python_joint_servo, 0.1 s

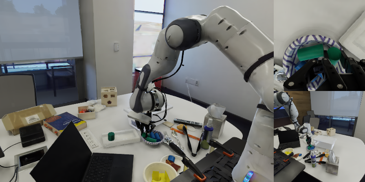R joints 11 52 -11 -111 21 162 56, 577 -15 50, -1 -1 -100, 96 29 -1, 29. Camera -87 588 664, 73 -59 -34, -61 -79 3
arm.servo_j([0.198, 0.913, -0.186, -1.935, 0.372, 2.822, 0.983])
arm.gripper.move(0.029)

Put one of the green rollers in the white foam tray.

arm.servo_j([0.219, 0.856, -0.206, -1.971, 0.365, 2.797, 0.989])
arm.gripper.move(0.001)
